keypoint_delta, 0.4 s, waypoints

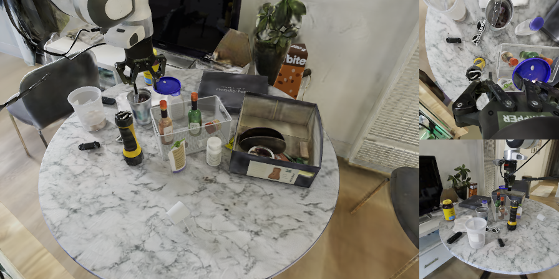R -184 479 700, -2 100 3, 92 1 40, 54. Camera 742, 1 70 71, 100 -2 0

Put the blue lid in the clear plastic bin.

R529529532506500500500499491
